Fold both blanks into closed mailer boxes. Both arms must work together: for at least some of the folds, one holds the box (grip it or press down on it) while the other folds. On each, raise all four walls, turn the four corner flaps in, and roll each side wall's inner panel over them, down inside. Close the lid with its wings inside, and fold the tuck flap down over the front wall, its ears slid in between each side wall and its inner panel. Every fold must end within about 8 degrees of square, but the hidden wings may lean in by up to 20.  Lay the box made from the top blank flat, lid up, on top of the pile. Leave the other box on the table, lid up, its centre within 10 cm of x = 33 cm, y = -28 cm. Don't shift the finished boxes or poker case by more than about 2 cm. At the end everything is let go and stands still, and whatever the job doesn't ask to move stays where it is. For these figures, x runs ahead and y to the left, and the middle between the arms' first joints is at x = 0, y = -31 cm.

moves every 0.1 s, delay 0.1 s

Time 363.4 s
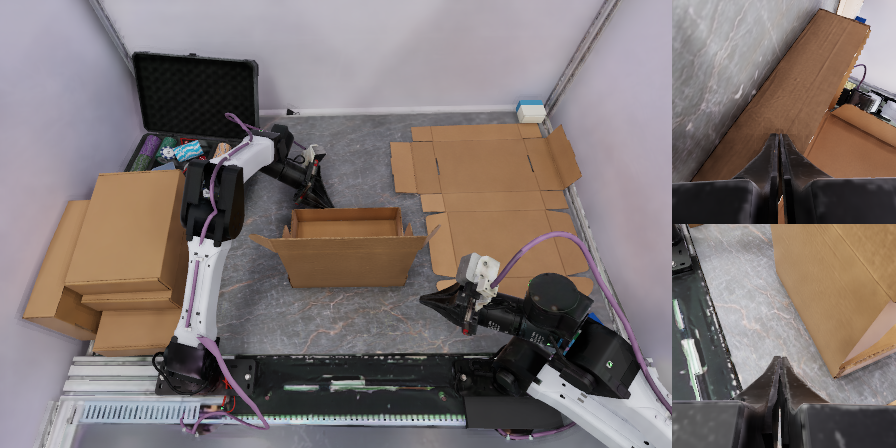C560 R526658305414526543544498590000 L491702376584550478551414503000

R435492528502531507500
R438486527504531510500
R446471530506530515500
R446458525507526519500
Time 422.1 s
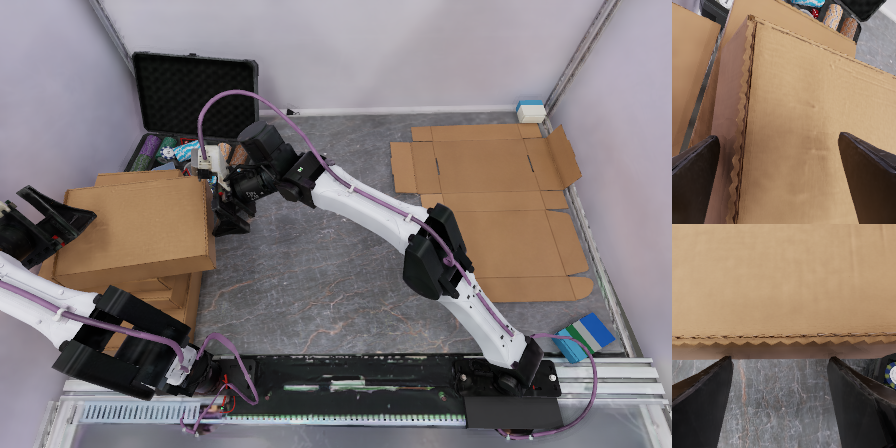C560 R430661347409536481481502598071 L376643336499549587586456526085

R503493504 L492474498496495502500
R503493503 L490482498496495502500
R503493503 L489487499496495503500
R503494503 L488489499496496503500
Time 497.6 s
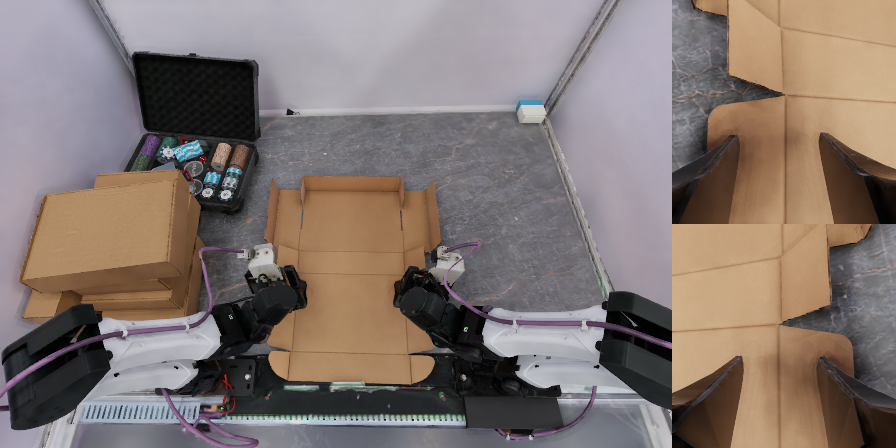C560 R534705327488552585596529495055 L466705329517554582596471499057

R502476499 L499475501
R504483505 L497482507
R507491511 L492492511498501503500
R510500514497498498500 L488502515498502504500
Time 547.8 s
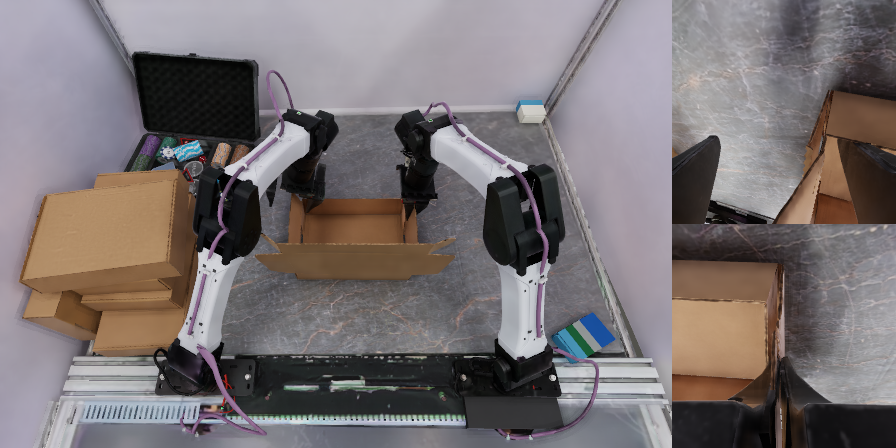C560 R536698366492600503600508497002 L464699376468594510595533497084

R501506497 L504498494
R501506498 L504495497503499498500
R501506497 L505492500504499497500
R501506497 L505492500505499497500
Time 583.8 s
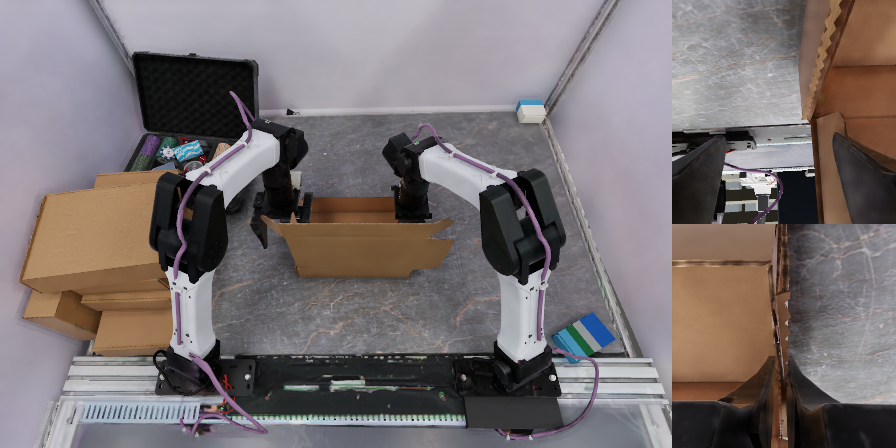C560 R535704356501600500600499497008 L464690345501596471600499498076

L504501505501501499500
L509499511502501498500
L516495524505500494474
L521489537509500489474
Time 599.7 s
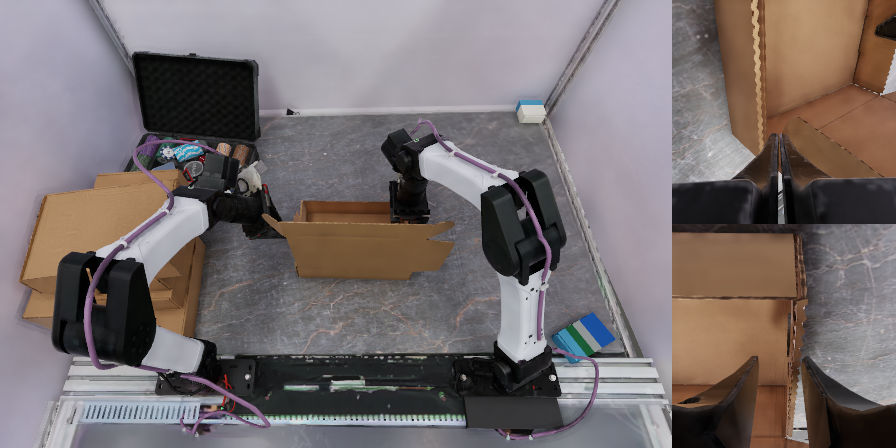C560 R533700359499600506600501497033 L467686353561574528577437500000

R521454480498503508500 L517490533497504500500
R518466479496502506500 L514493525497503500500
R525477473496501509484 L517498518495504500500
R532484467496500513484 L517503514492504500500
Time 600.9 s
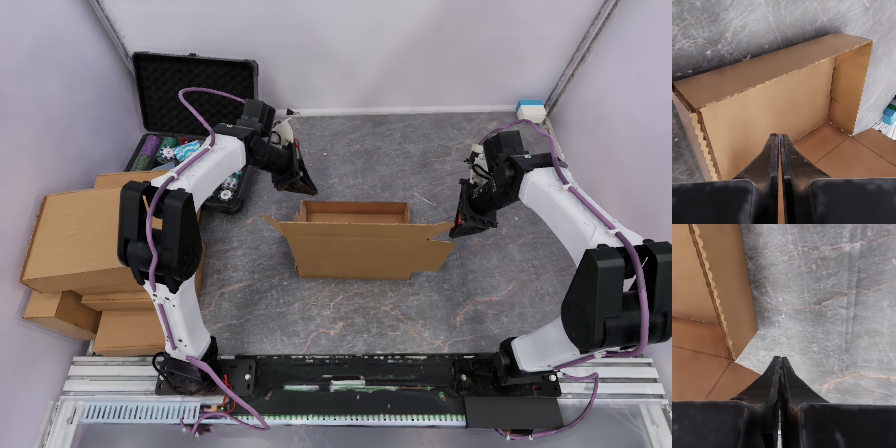C560 R556686347467592522593536490000 L483683378563575520577437495000

R497497464510498528500 L529515513486507494500
R494497461511497528500 L526517507485508492500
R490497454507496522500 L523518501485508490500
R488496449504495516500 L521518500485508490500
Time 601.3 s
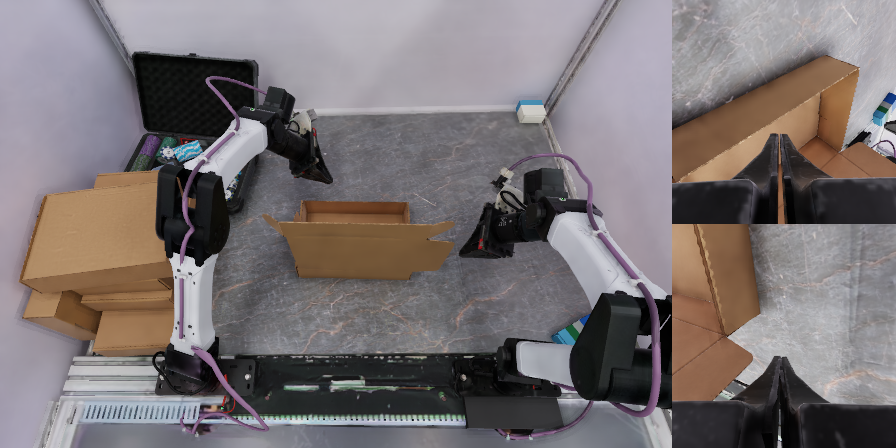C560 R560688337450580534583555490000 L491687387567574512575433496000

R486494456501494511500 L518514497487507491500
R482497452498494509500 L514513493489508490500
R479501446494495508500 L510513489489508490500
R478504444492496508500 L508512488490508490500
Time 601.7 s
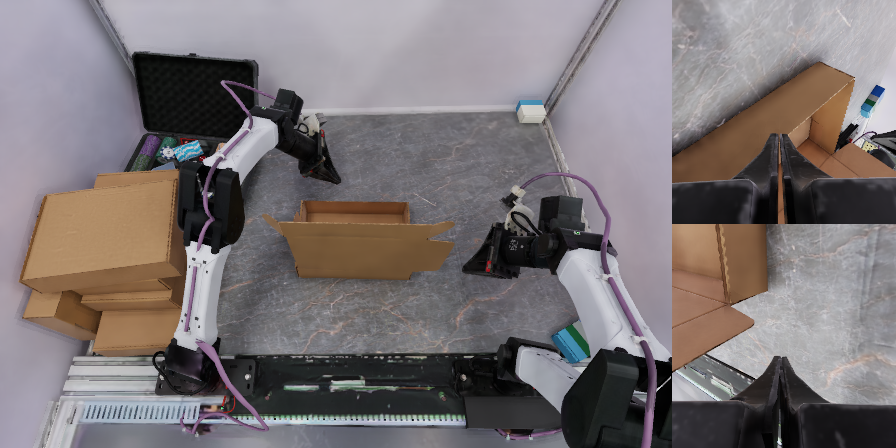C560 R559687327446574540580560498000 L496692390572570503570428498000

R471501457492497508500 L507516490490509488500
R464500471491497508500 L506519491490510487500
R458502481489497508500 L505523487489512484500
R460503488489500506500 L503526482488513482500
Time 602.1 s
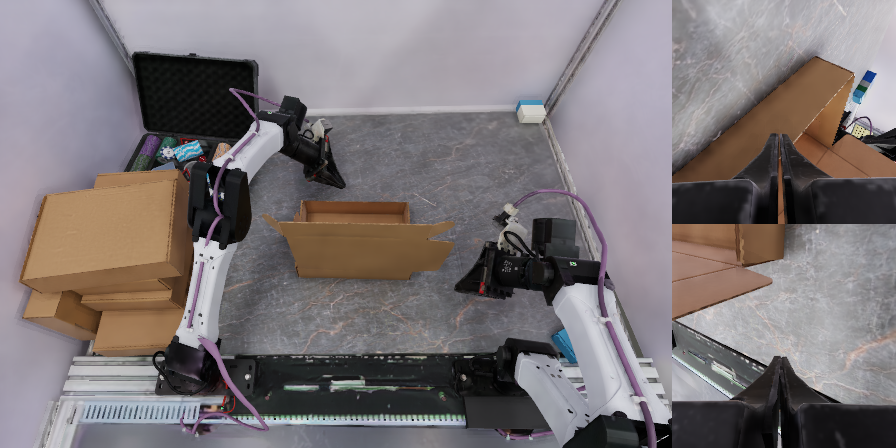C560 R550686317441572537578562503000 L499698390578562493562422498000

R469503502491504504500 L499519476489512485500
R476502513492506503500 L496510474490510489500
R487502527493506502500 L494499478493508492500
R495500537494505502500 L495494481494506493500
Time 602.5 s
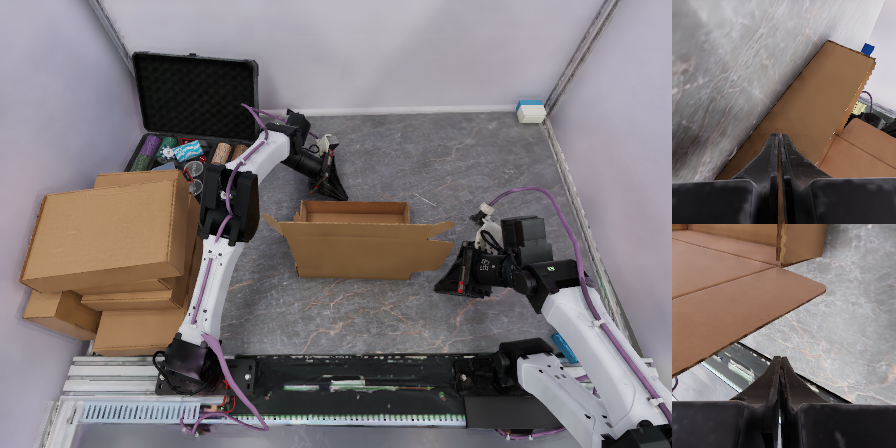C560 R543686319440571535577564502000 L500704385581555482556417498000

R498497532496503501500 L495495484494504495500
R496491533 L496496488494503495500
R493489527 L496497490494502496500
R492491523 L496496490494502496500
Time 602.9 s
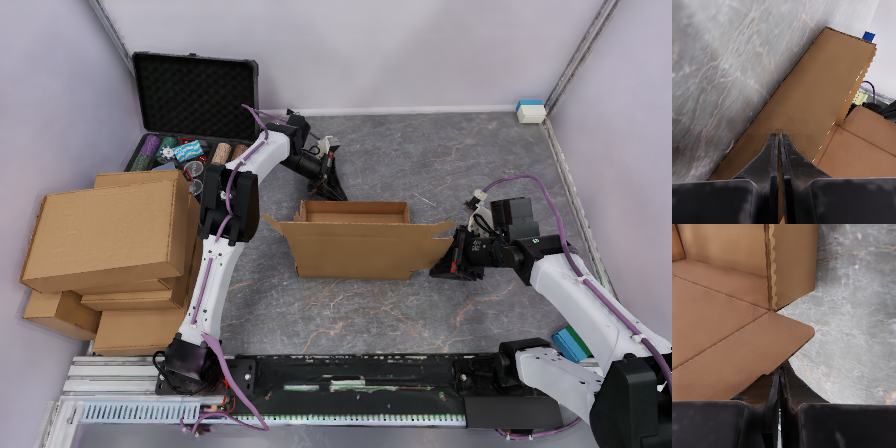C560 R542688329441574534577563496000 L500704383582554479555416496000

R489495518 L496497492495501496500
R487495512 L497497493495501496500
R485495509498499502500 L497497494495501496500
R485495507498499502500 L497499495496500497500
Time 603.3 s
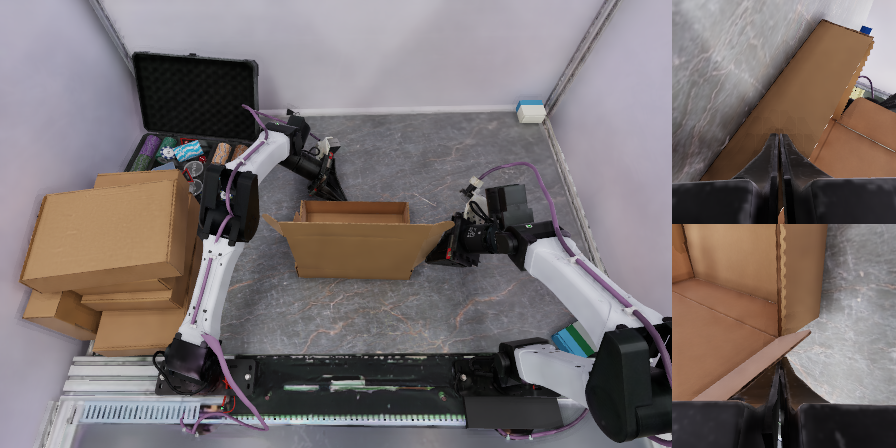C560 R541687335442573535577563497000 L499703381582552477553415497000

R489496505497500502500 L497501498497500499500
R489496503497500502500 L498503499
R488496501497500502500 L499504499
R486496500497500502500 L500503500
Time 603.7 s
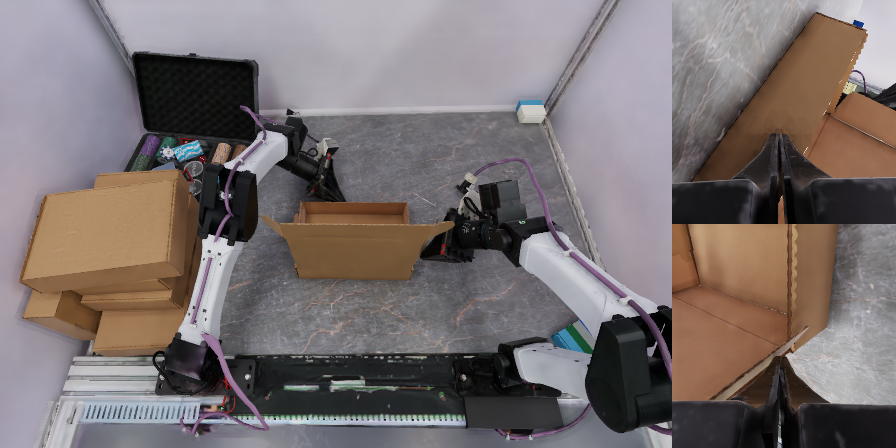C560 R539687337441573535577564497000 L499702381583549476551414500000

R485496500497500502500
R488497500497500501500
R491497500497500501500
R494496499497500501500
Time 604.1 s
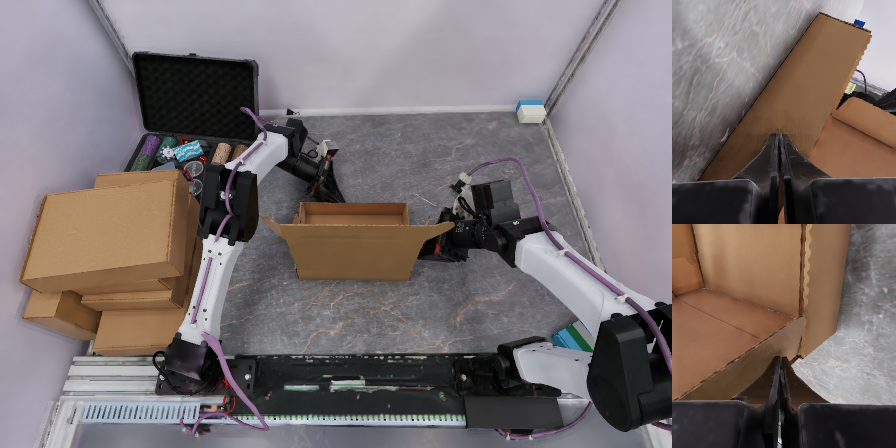C560 R536687338441573535577564497000 L498703380583549475551414501000

R495496499497499501500
R495496498497499501500
R495497498497499501500
R496498496497499501500
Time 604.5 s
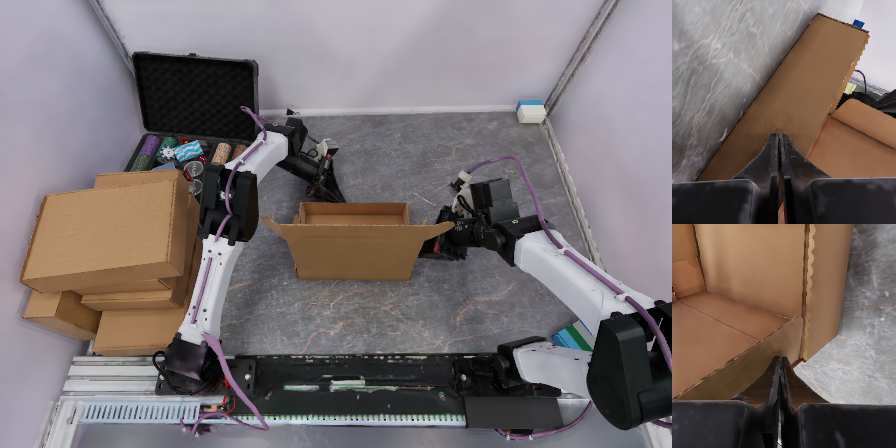C560 R535686338441572536577564497000 L499703380583549475551414500000

R497500495496499501500
R499501494497499501500
R499501495497499501500
R499500496
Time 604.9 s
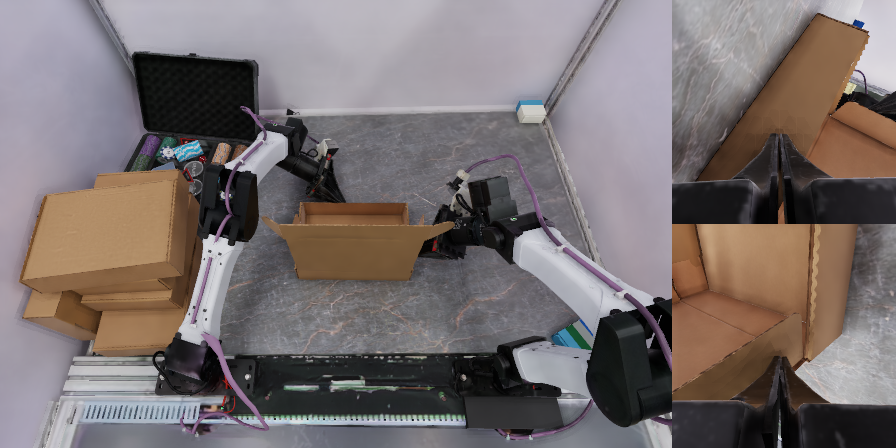C560 R535686338441573535577564496000 L498703380583549475551414500000

R499500497
hold
hold
hold
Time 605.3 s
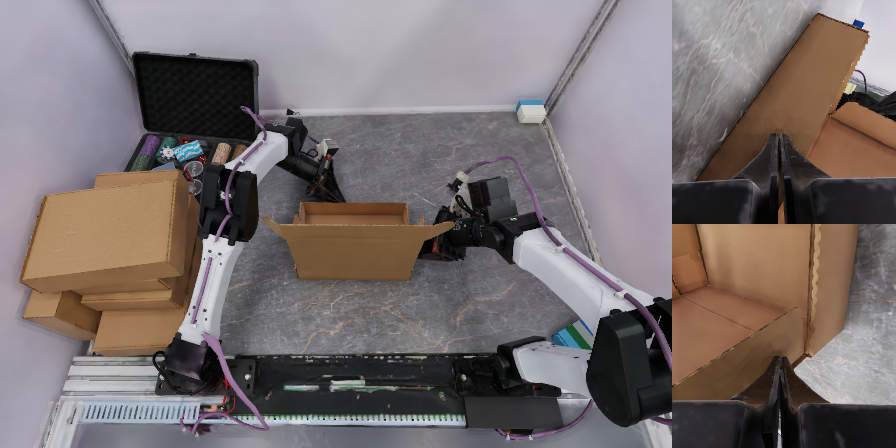C560 R534686337440573533576565495000 L498703381583549475551414500000

hold
hold
R497500501
R494500501
R493500501
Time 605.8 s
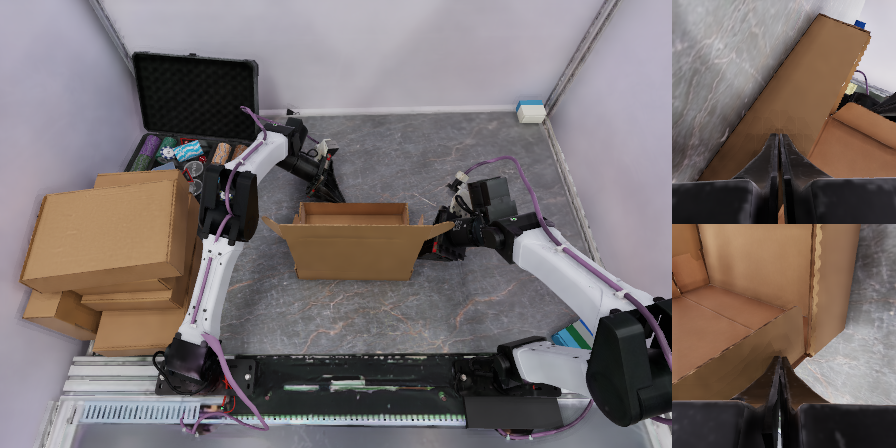C560 R534686337440573533576565495000 L498703381583550475552414500000

R492500502
R495499504
R497499506503502499500
R512495508503502499500
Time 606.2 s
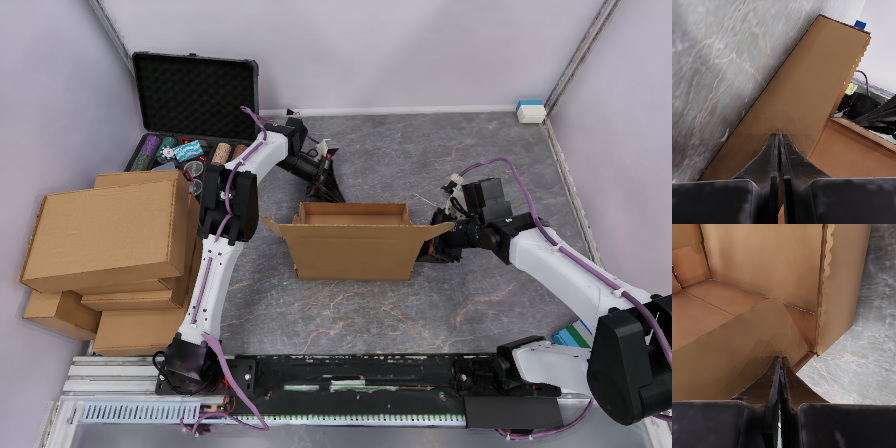C560 R532686336439573530576565495000 L498703381583550475552414500000

R527491511503501499500
R539487512503501499500
R545485510503499499500
R532489497508493498500
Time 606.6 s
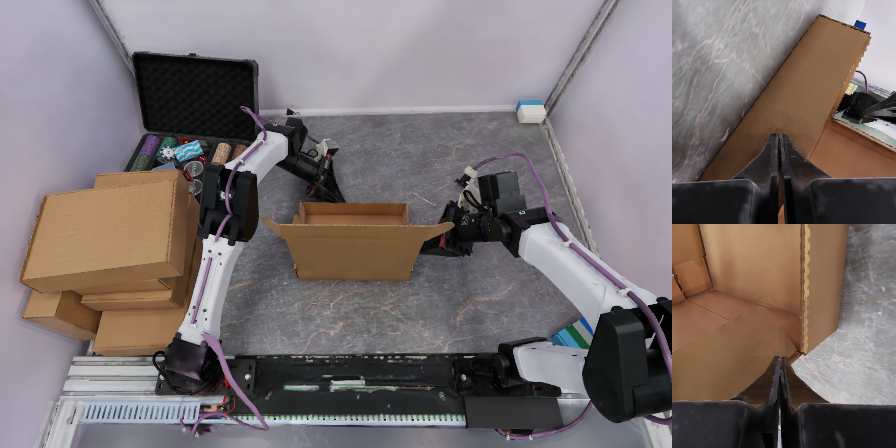C560 R539683340440572535575566493000 L498703381583550475552414500000

R519494486513489497500
R510496480518486496500
R508495479522486496500
R509497480523487496500
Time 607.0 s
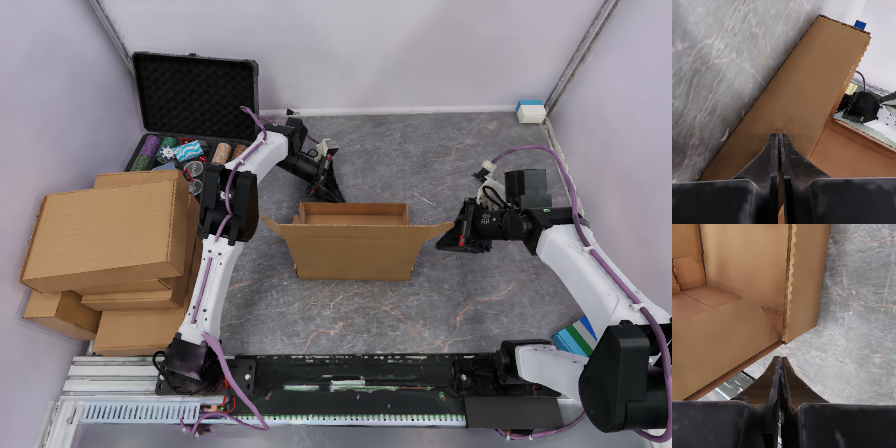C560 R546680339439569539577564506000 L498703381583550475552414500000

R511499483523488496500
R511500485524488496500
R510498488525488496500
R509498489525487495500
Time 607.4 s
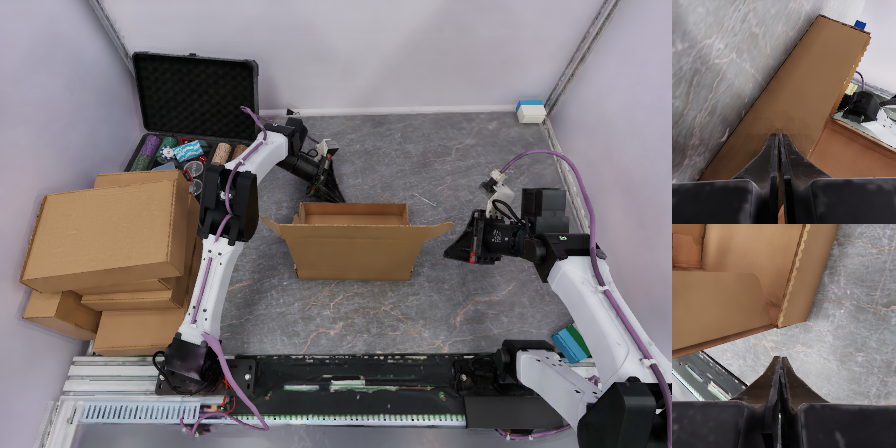C560 R549677333437562547577558527000 L498703381583550475552414500000

R509498489525487495500
R503495485525487496500
R498492481525487496500
R493489477525487496500
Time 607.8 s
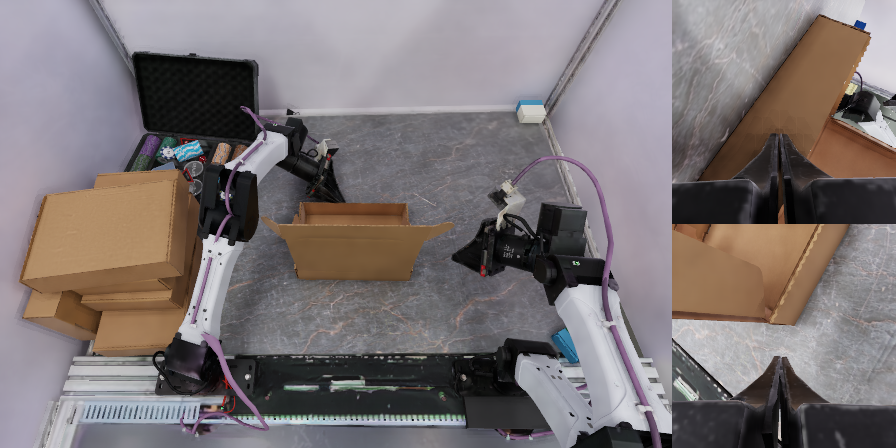C560 R551674330434551556575544549000 L498703381583550475552414500000

R492488476524487496500
R492492476519489496500
R492496478516491496500
R492498480513492496500
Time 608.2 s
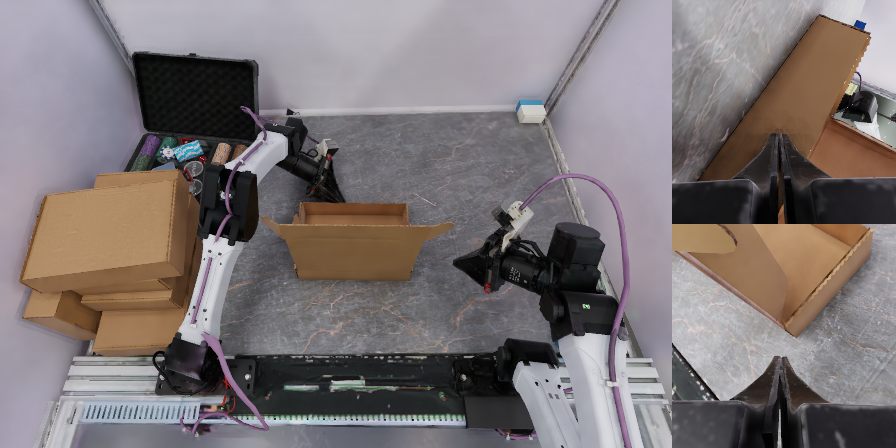C560 R549666323430537561571524567000 L498703381583550475552414500000

R492500480512493496500
R488501484512493496500
R486503487511494495500
R485505492510496495500
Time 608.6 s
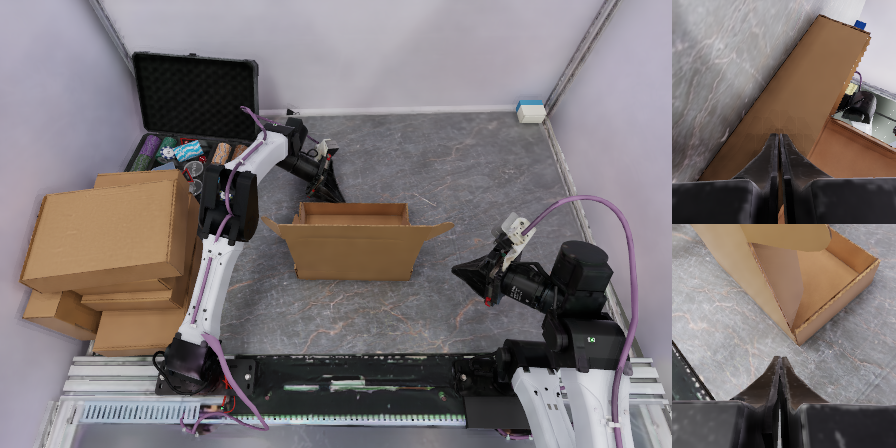C560 R545663318426531560565512575000 L498703381583550475552414500000

R488503500511500494500
R482496508511506498500
R476489514510510502500
R480488518508513504500
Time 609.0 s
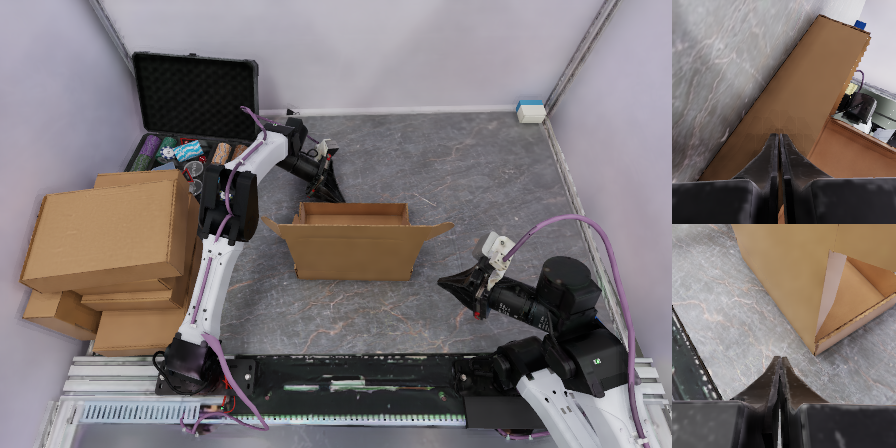C560 R537662312420529552555502584000 L498703381583550475552414500000

R479488525507519505500
R477492531505523505500
R474496526504520504500
R470496525504520504500
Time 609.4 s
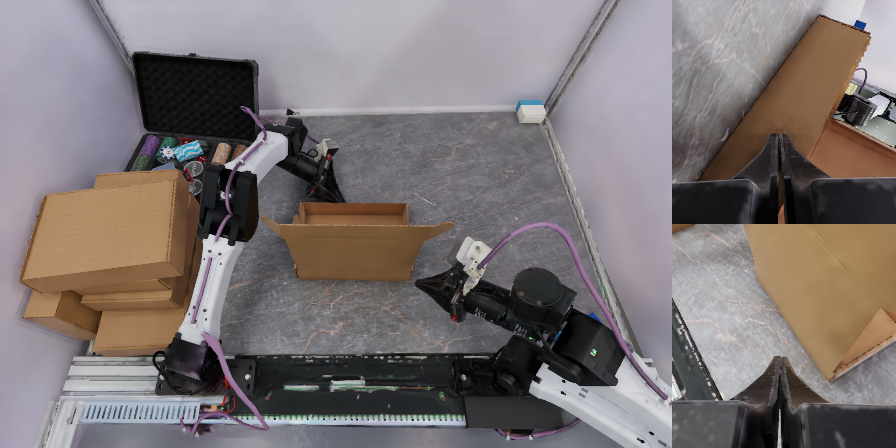C560 R526660310419526552554499584000 L498703381583550475552414500000

R470492528505523505500
R465489525506522506500
R461485521506520507500
R464475522507519510500
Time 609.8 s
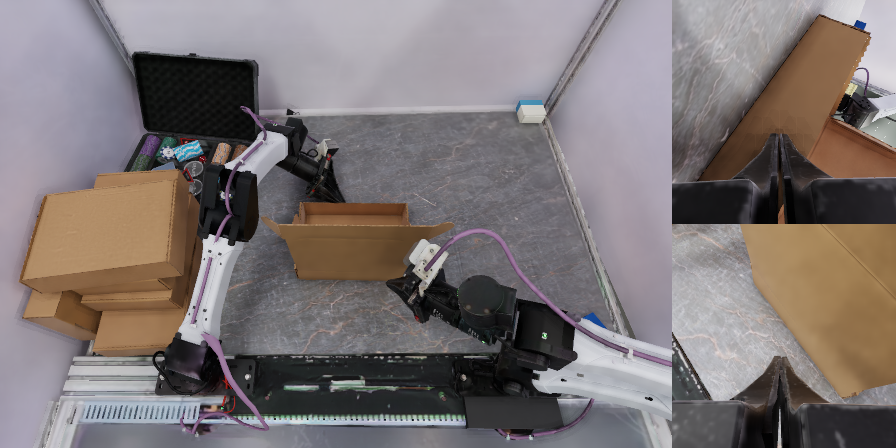C560 R514665313426532559561495579000 L498703381583550475552414500000

R468465521508518514500
R473464518507515515500
R481467515506513514500
R486471514505511512500
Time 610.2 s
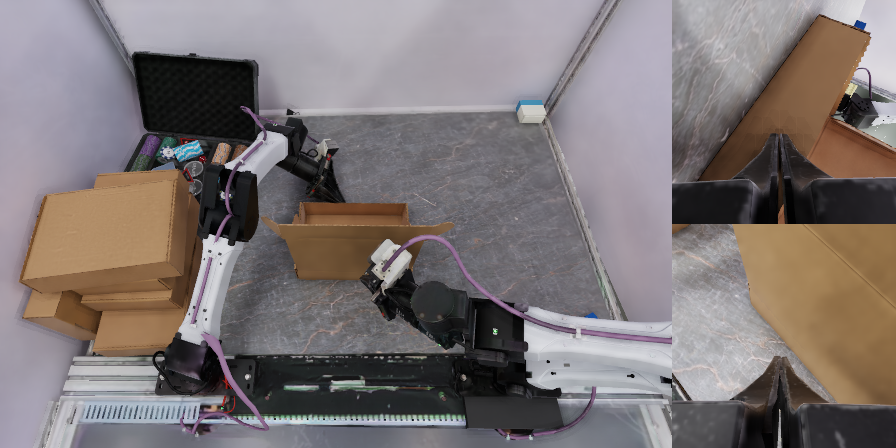C560 R502663316431528567568493573000 L498703381583550475552414500000

R489474514504509511500
R491475512503508510500
R492477511503507510500
R493479510502507509500
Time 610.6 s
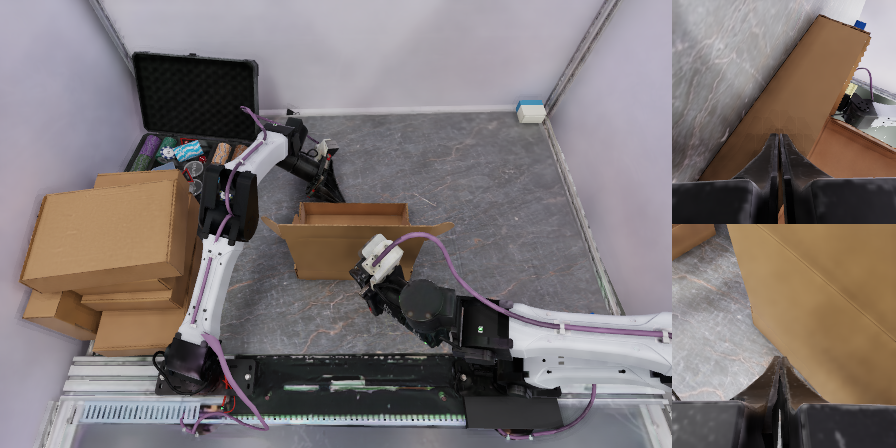C560 R499660318432525569570494571000 L498703381583550475552414500000

R494480510502506509500
R494481510502506508500
R495481510502506508500
R497483509502506507500
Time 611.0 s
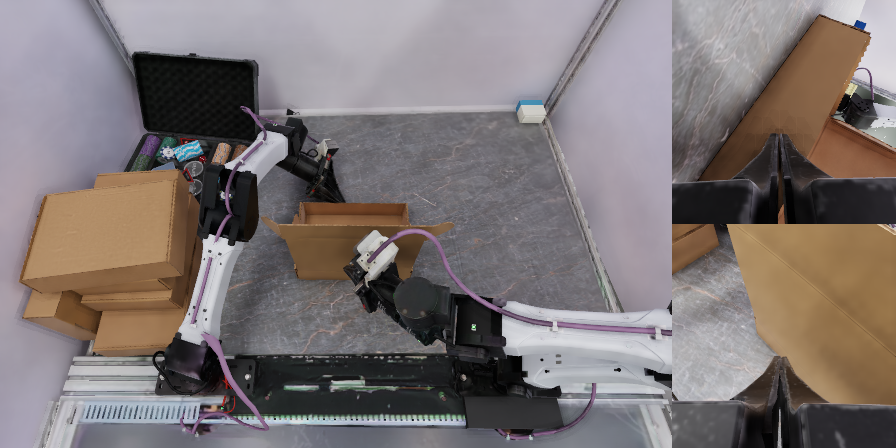C560 R497659318432523570571495570000 L498703381583550475552414500000

R500485509502506507500
R502486508502506507500
R502486508502506506500
R503487508502506506500
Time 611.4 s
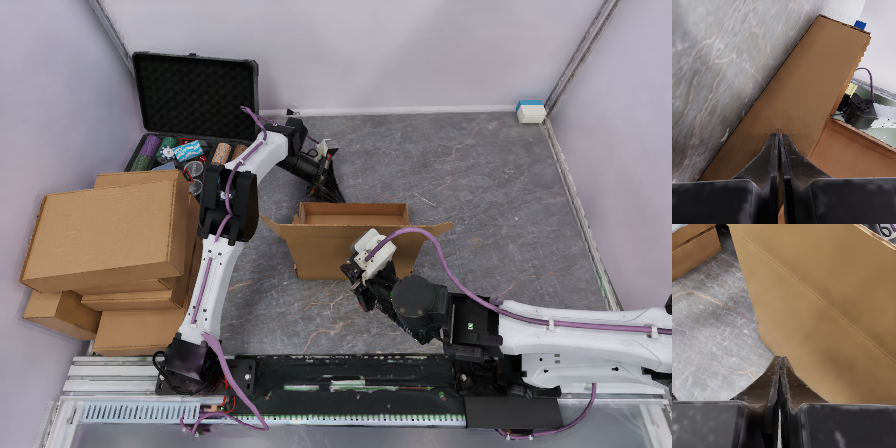C560 R495658319432522570571496570000 L498703381583550475552414500000

R503488508502506506500
R502489507501505505500
R502491505501504504500
R501495503
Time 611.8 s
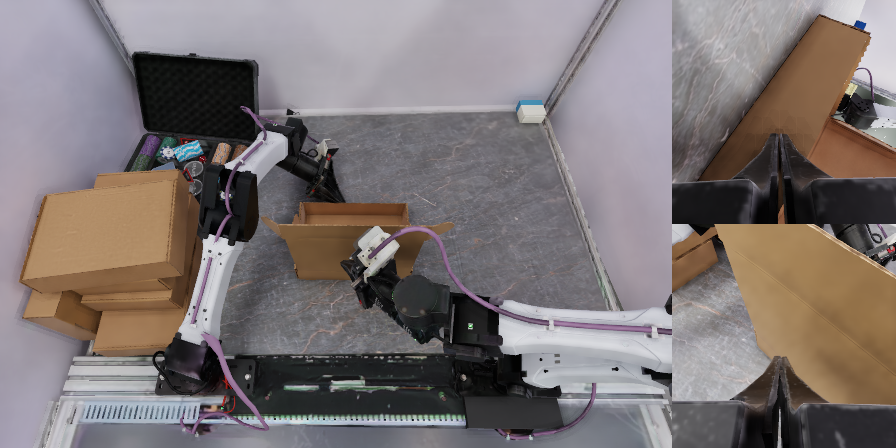C560 R496656320434519573574498568000 L498703381583550475552414500000

R501497501
hold
hold
hold
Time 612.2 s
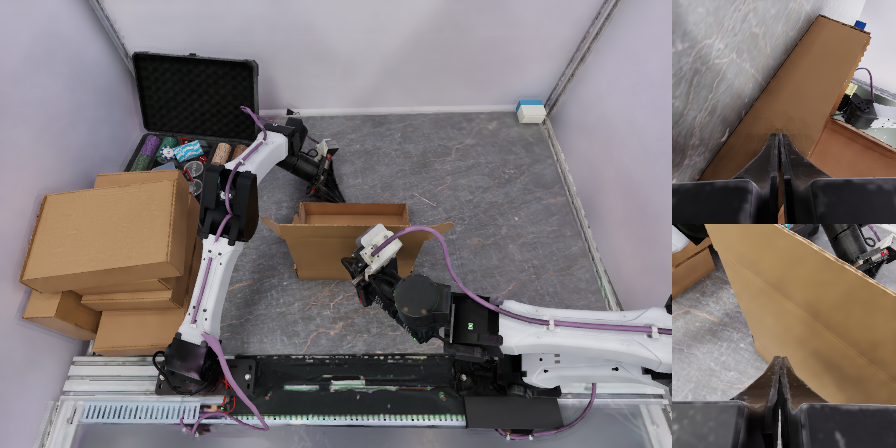C560 R496654321435517574575499566000 L498703381583550475552414500000

R494482492496494501500
R487463486493490503500
R487451483490487503500
R492453482487487501500
R502476490485490494500
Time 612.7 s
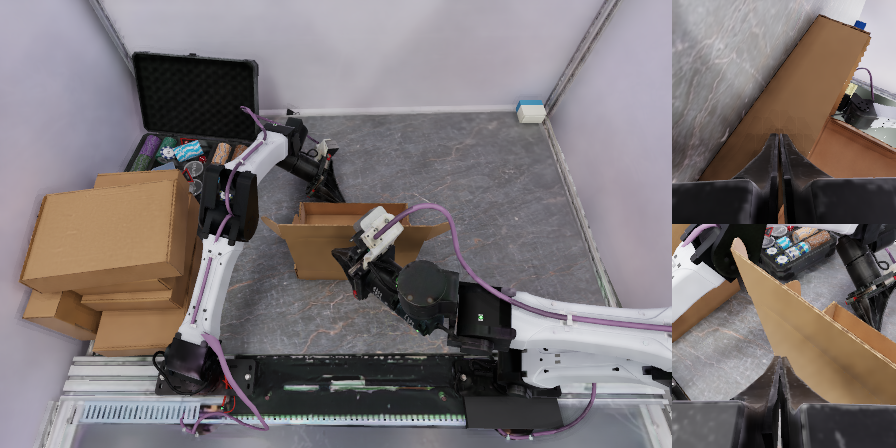C560 R492639319429514569571507570000 L498703381583550475552414500000

R509494498482493489500
R515513511480498484500
R518525520477502481500
R522536526475505479500
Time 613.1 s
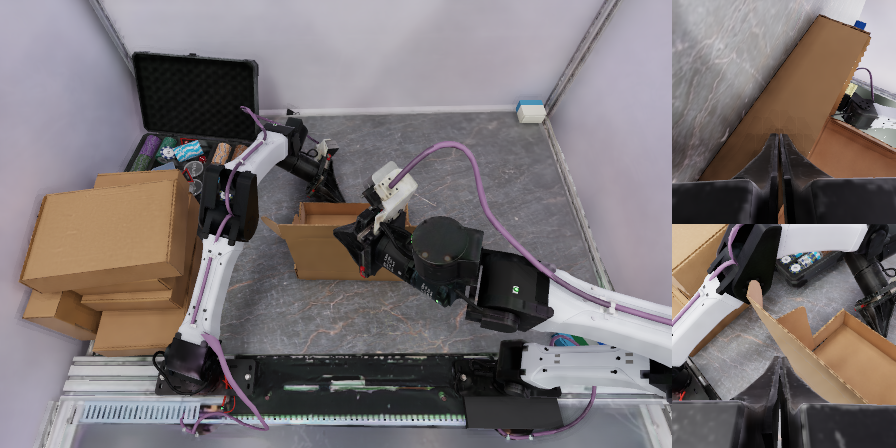C560 R494627322428522566570516570000 L498703381583550475552414500000

R525540528473507479500
R528543525471508479540
R529543522470508481540
R529547517468508481540
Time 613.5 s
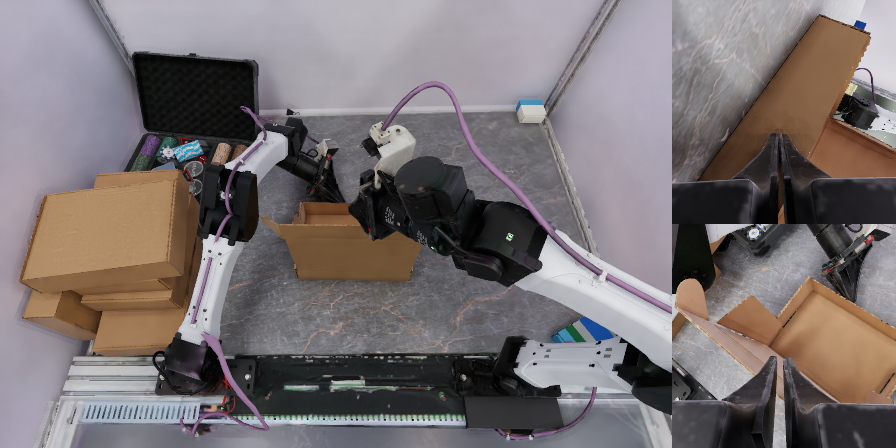C560 R501631335442545568580519556021 L498703381583550475552414500000

R529550514466508482539
R529555509463508482535
R528560504461508482522
R529565498458508481500
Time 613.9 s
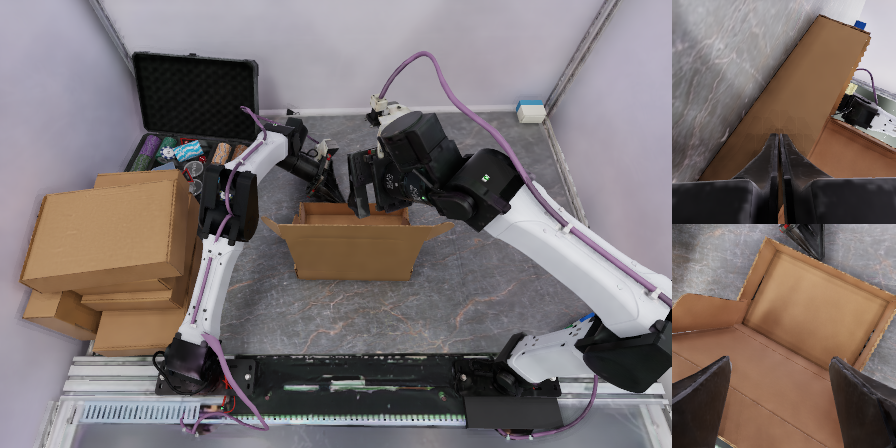C560 R509641346458569558589521540075 L498703381583550475552414500000

R529568494457508481500
R531569491455508482500
R533569489455509482500
R534568487454511483500
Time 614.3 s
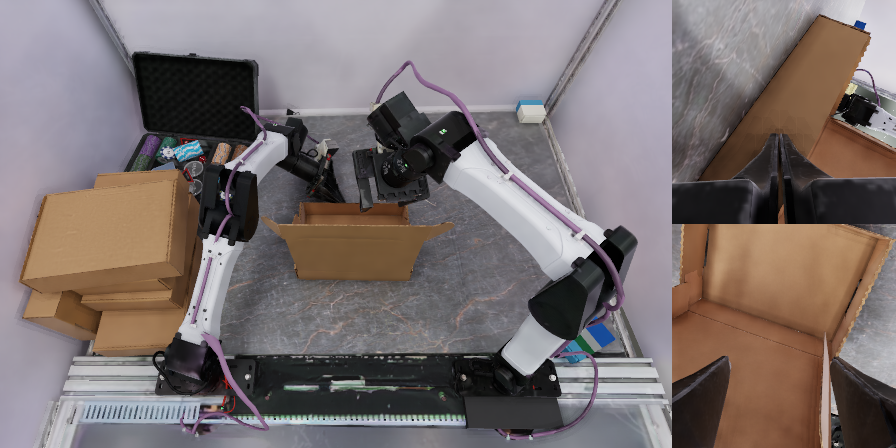C560 R516660351476591533596517522075 L498703381583550475552414500000

R534566486454512483500
R535564483453513484500
R536561481453514485500
R528539476464510489500
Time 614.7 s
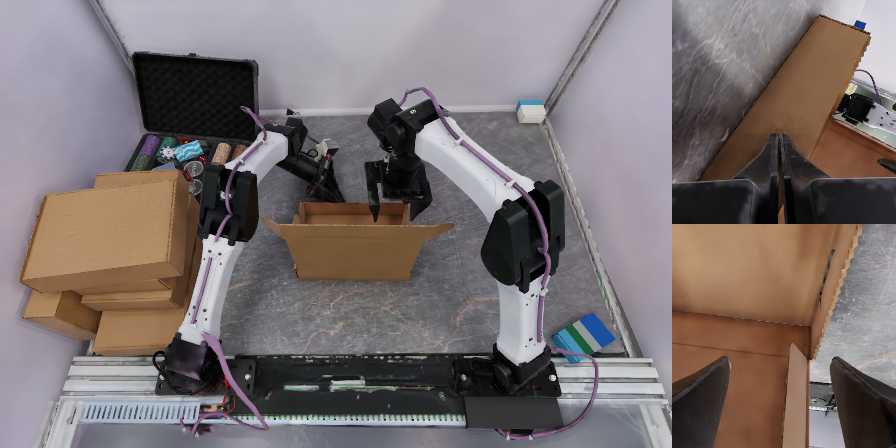C560 R525682355494600499600506504075 L498703381583550475552414500000

R518516474475506494500
R508496473484502497500
R502489475489500499500
R502490477490500499500
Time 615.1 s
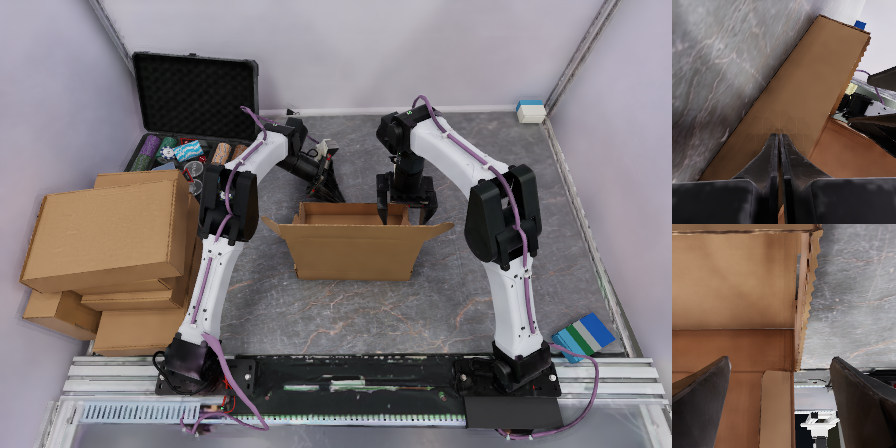C560 R530691355499598482600500496075 L498703381583550475552414500000

R503492477490500499500
R503492479490500499500
R503494482492500499500
R503495487494499499500
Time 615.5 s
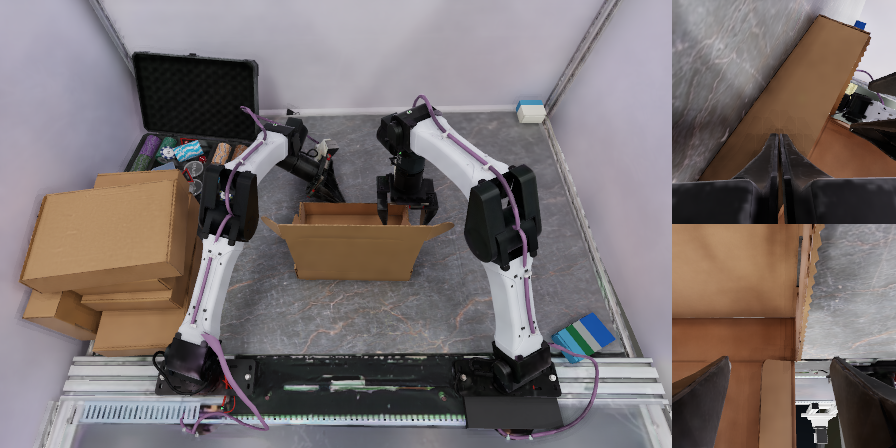C560 R530689351499597476600500496075 L498703381583550475552414500000

R502497492497499499500
R502499496
R502500499
hold
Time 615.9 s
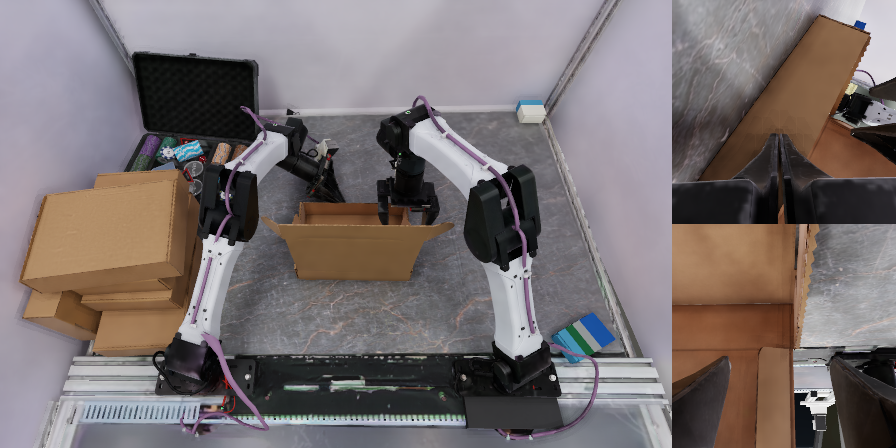C560 R531689349499596472600499496075 L498703381583550475552414500000

hold
R502502493
R502504486
R502505480
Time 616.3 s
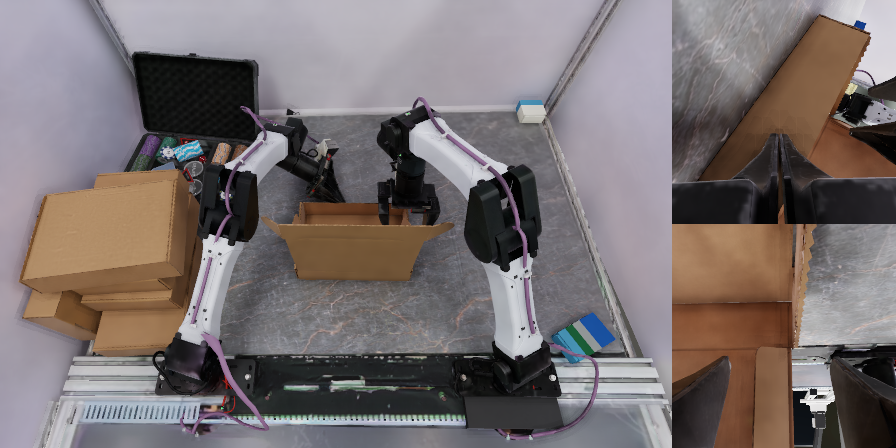C560 R532689346501595470600498496075 L498703381583550475552414500000

R499506482504500501500
R504505492505501502500
R509505502505501502500
R511505509505502502500
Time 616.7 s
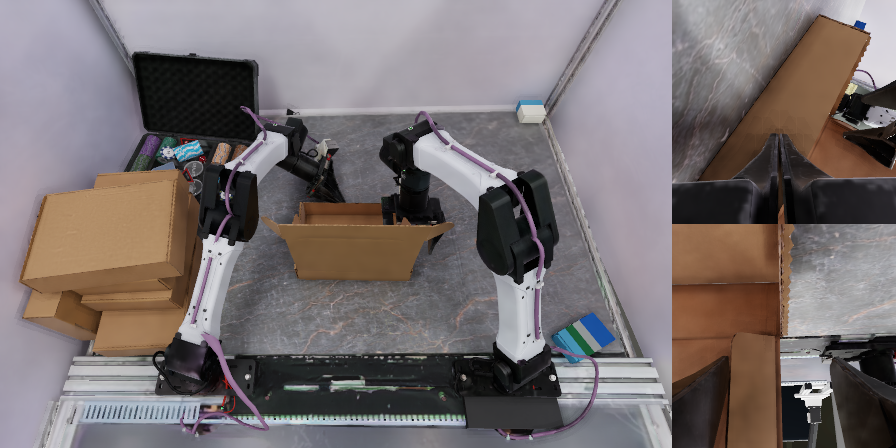C560 R533690339502595469600497498075 L498703381583550475552414500000

R512505510504501502500
R513504510504501502500
R512503509504500502500
R511502509504499501500
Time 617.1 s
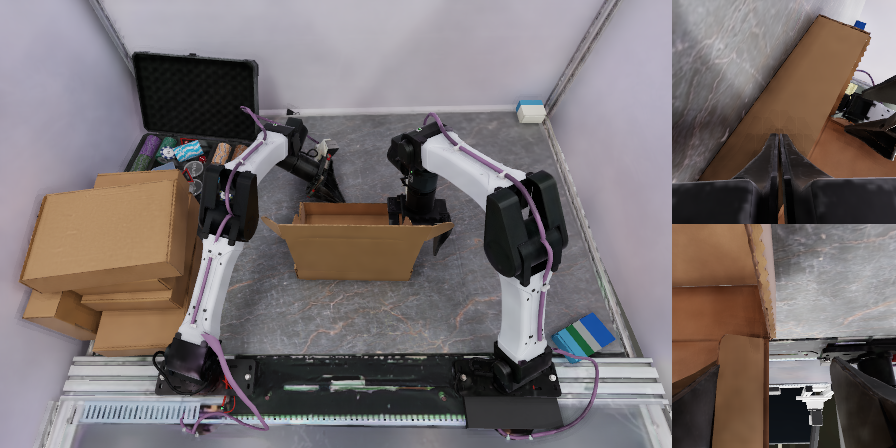C560 R536690339500595470600498496075 L498703381583550475552414500000

R509502508503499501500
R510503508503499501500
R511503507
R511503507
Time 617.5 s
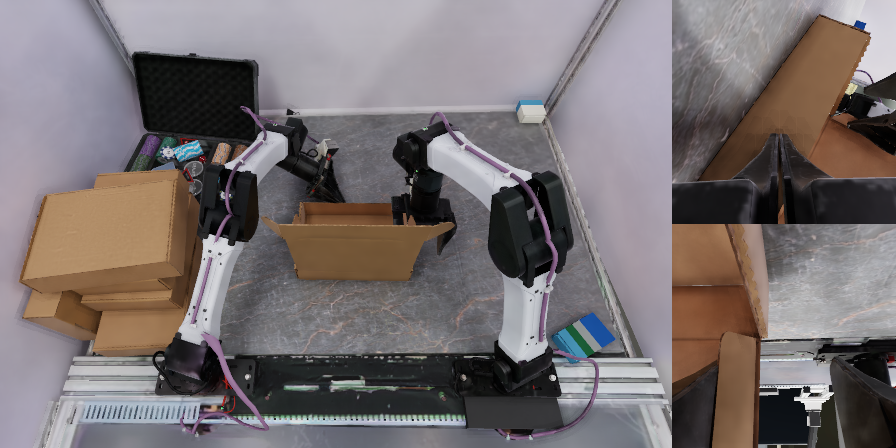C560 R538690339500595470600499496075 L498703381583550475552414500000

R508502508503500501500
R505503508503500501500
R503503508503500500500
R503503508503500500500
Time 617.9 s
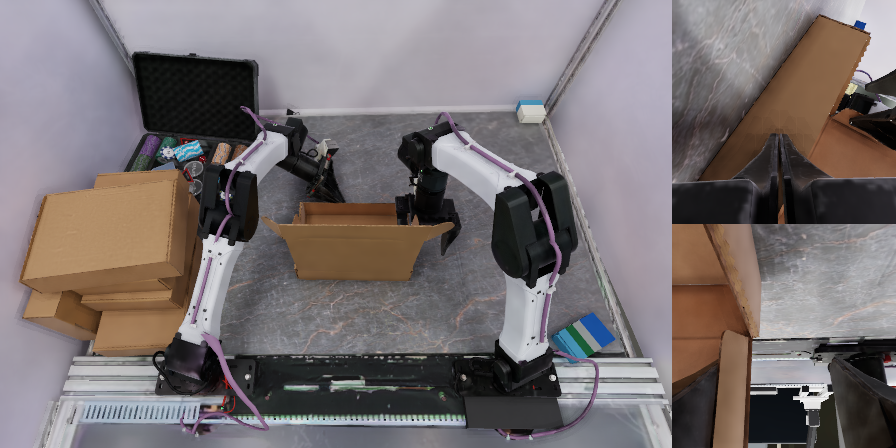C560 R540690339499595470600500496075 L498703381583550475552414500000

R503503508503500500500
R503503507503500500500
R502503506
R502502504
R501501501
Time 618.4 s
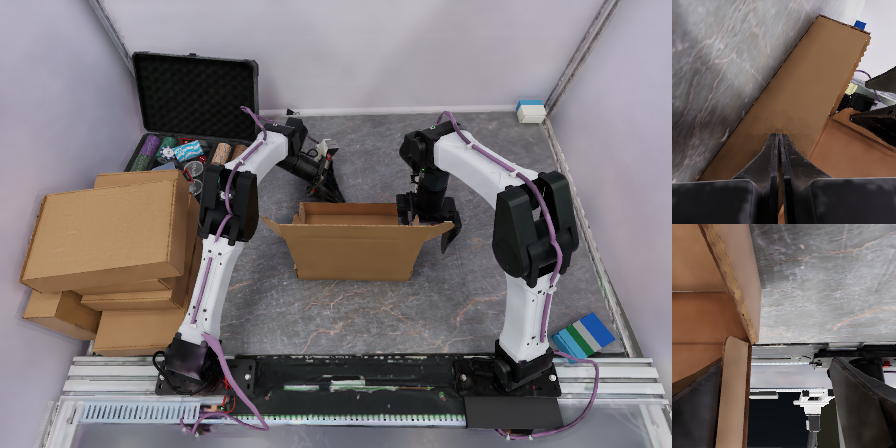C560 R541690341499596472600500496075 L498703381583550475552414500000

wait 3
R492499500
R484499501
R483497507
R484495513
